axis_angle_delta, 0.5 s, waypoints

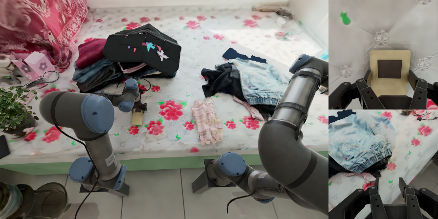R 297 -811 401, 31 -30 -90, -70 -72 0, 43. L 442 144 9, 0 0 -100, -7 -100 0, 76. Camera -186 -26 992, 55 -2 -84, -4 -100 0

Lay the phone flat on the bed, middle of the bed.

right position: 0.0 0.0 0.0; gripper: 4.3
left position: -0.1 0.0 -0.1; rotation: 0.13 0.97 -0.19 0.1; gripper: 8.8
